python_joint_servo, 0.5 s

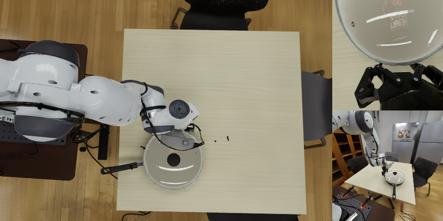R joints 1 58 -6 -100 -18 160 -71, 630 -59 33, 5 -17 -98, -99 10 -7, 87. Camera 574 -84 1103, -1 10 -99, 100 6 0
arm.servo_j([0.012, 1.008, -0.098, -1.746, -0.308, 2.800, -1.244])
arm.gripper.move(0.087)

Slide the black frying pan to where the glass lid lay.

arm.servo_j([-0.117, 0.994, -0.089, -1.759, -0.315, 2.836, -1.344])
